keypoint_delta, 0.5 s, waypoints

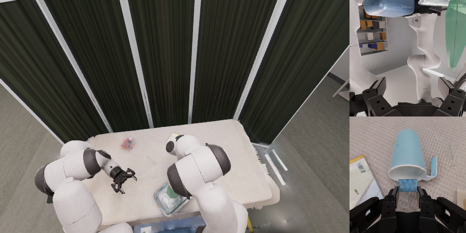R 99 1041 573, 47 83 29, 53 0 -85, 30. L -299 918 305, 78 -12 -62, 62 0 78, 85. Camera 1107, -3 73 68, 100 4 0

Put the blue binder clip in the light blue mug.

R508507504516500475484500527 L500500500503500503497500496
